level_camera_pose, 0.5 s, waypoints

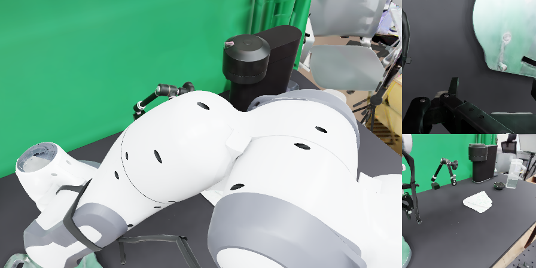R -286 766 301, -2 100 -3, -96 -3 -28, 84. Camera 871, 0 76 65, 100 0 0
R428692325498600497404497472084

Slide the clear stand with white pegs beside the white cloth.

R421694325500600500404500472084
